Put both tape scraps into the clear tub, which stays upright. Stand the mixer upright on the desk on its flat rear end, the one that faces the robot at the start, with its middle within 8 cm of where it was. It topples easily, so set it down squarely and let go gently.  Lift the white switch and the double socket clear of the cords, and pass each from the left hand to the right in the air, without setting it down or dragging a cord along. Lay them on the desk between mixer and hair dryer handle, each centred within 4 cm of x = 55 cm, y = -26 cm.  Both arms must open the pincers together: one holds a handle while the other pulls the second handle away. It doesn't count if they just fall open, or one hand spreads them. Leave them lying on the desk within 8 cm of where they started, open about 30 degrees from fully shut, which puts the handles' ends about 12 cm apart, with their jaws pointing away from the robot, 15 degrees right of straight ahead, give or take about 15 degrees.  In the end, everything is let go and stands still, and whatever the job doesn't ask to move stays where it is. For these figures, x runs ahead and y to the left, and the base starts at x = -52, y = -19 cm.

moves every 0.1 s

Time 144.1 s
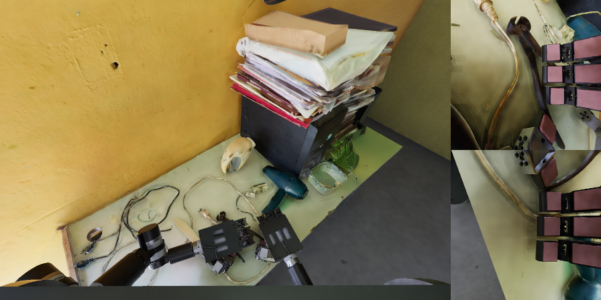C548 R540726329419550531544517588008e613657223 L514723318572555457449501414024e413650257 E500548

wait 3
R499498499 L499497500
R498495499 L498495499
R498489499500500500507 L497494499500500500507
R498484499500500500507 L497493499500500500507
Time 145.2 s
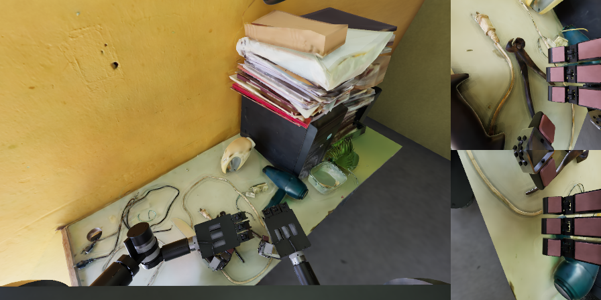C548 R543710328418544536548519586028e614655212 L509712318572556459453497412040e403655243 E500548

R526476494500509510500 L472491498497490506510
R526479495501508509500 L470493499498489507510
R527481496501507508500 L468495498497489508514
R527483496500505507500 L468496498497489508510
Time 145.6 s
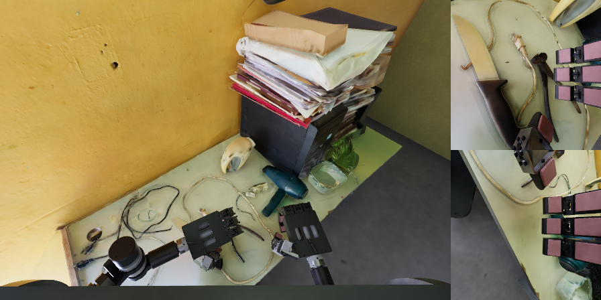C548 R553702327418534545554524580028e618653205 L498709318572561467467488406058e393657232 E500548

R531486498500501505500 L466496499497488508515e494499468
R535490500500497503500 L464495499496487508512e510497460
R538491502500494501500e549493503 L462495499496487509518
R540492502500493500500e554491507 L462495499496487510513
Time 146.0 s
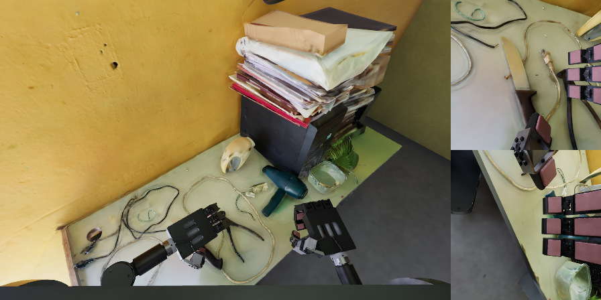C548 R569696326414529541549528583028e636650203 L480707317569569477490478403086e398655214 E500548

R542492503501492500500 L460495499495485510518
R544493504501491499500 L459495498495484509514
R526496503500495498500 L478497498497491505521
R508499501 L496499499499498501516
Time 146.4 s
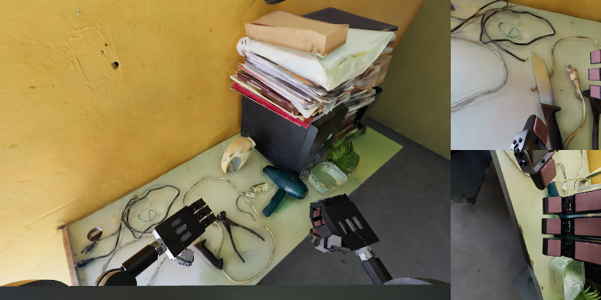C548 R582693328410530533541527587028e653645207 L468705317565575484508473404115e412650203 E500548

L500500500500500500505
hold
hold
hold
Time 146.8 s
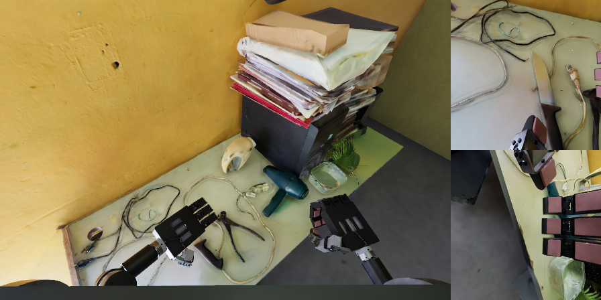C548 R582693328411530533542528587028e653645207 L468705317565575484508473404117e412650203 E500548

hold
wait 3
L500512502
L499525503
L499525502
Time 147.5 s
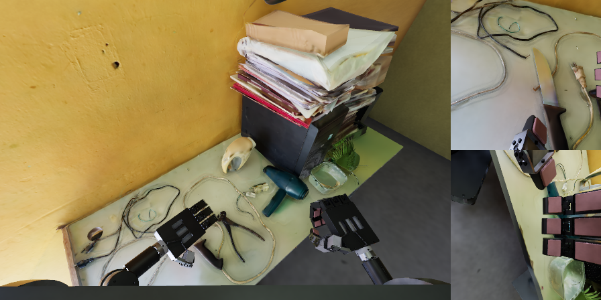C548 R582693328411530533542528587028e653645207 L468710317565575484508473404117e410651205 E500548

L499521501
L504513507500502500500
L508507514500504500500
L510503517500505500500
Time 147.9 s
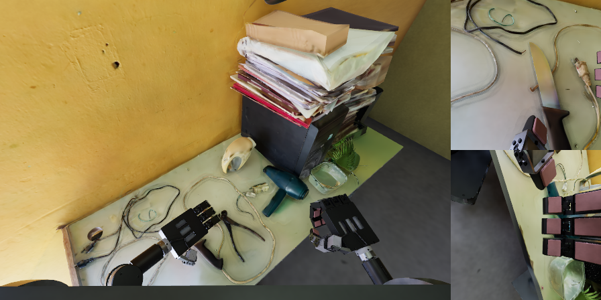C548 R582693328411530533542528587028e653645207 L470717321564575481504472404117e406654212 E500548

L510503518500505500500
L511502518500505500500
L512501517500505500500
L514500517501505500500
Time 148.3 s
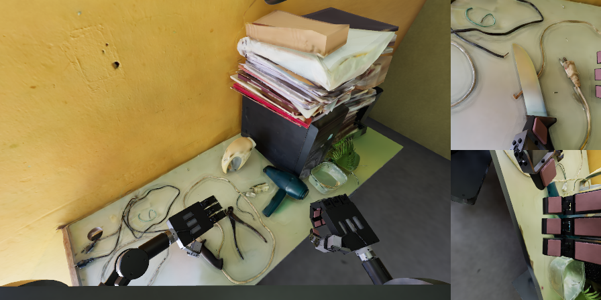C548 R582693328411530533542528587028e653645207 L474718327563574477498472404117e405655222 E500548

L514499516501505500500
L514499515500505500500
L514499514500505500500
L513499512500505500500
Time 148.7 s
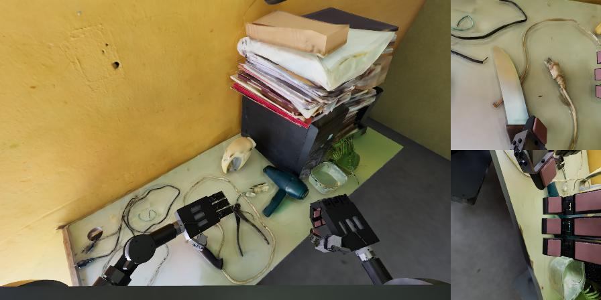C548 R582693328411530533542528587028e653645207 L481717334561574472490473404117e405656233 E500548

L513499511500504500500
L513499511500504500500
L514500510500505500500
L503488502500501500500
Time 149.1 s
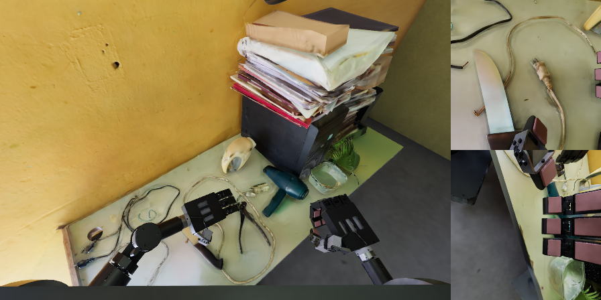C548 R582693328411530533542528587028e653645207 L486717338559574468484472405117e406655241 E500548

L493476495500497500500
L490464492
L490454492501498500500
L478461486
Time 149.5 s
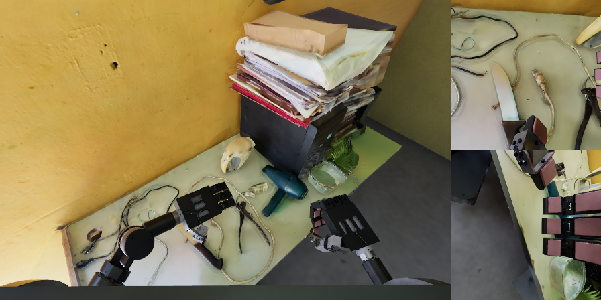C548 R582693328411530534542528587028e653645207 L481700334560574471487473405117e408655231 E500548

L466471479
L458478476
L456480475e475501473
L454482474e472499473
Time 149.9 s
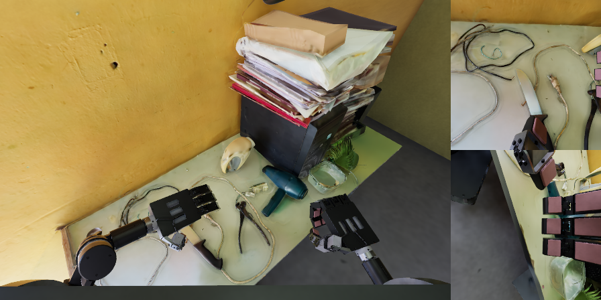C548 R582693328411530533542528587028e653645207 L464690324560575471487473404117e399656220 E500548

L454482474
L474490485
L493499496
hold
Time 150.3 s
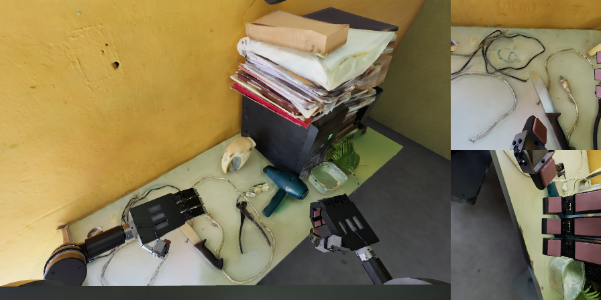C548 R582693328411530534542528587028e653645207 L455686318560575471488473404117e392655215 E500548

hold
hold
hold
hold
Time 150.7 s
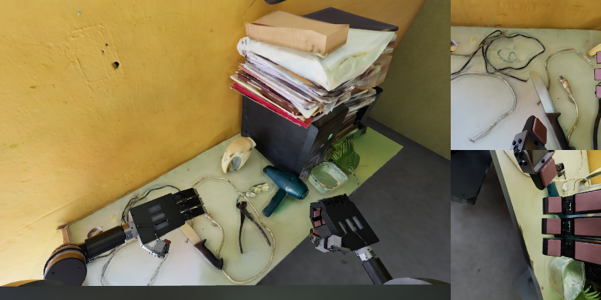C548 R582693328411530534542528587028e653645207 L455686318560575471488473404117e392655215 E500548

hold
hold
hold
hold
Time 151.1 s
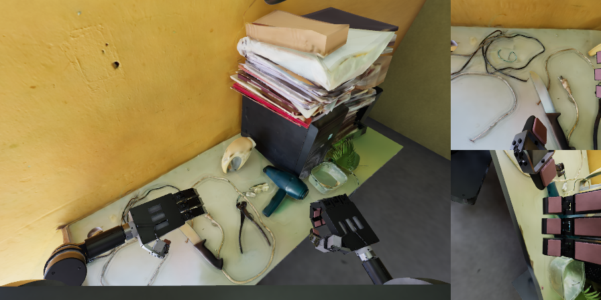C548 R582693328411530534542528587028e653645207 L455686318560575471488473404117e392655215 E500548

hold
hold
hold
hold
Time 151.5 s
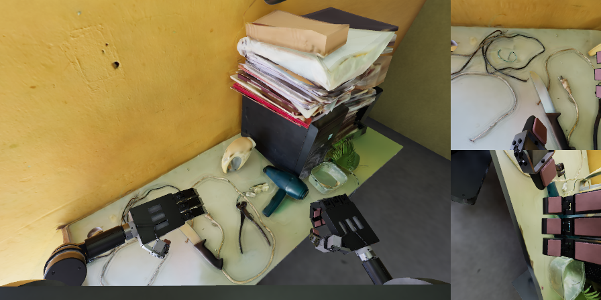C548 R582693328411530534542528587028e653645207 L455686318560575471488473404117e392655215 E500548

done
